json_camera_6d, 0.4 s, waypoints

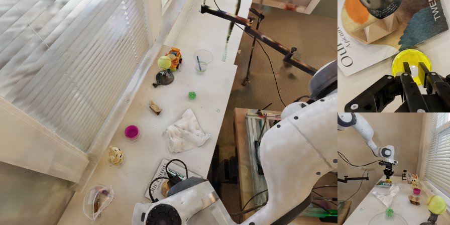R -8 368 662, 0 46 89, 62 70 -36, 19. Camera 799, 1 -45 -89
{"arm": {"position": [-0.008, 0.368, 0.662], "rotation": [0.783, -0.555, 0.282, 0.622, 0.696, -0.359], "gripper": 0.019}}

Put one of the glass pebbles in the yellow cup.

{"arm": {"position": [-0.007, 0.367, 0.662], "rotation": [0.776, -0.563, 0.284, 0.631, 0.692, -0.351], "gripper": 0.003}}
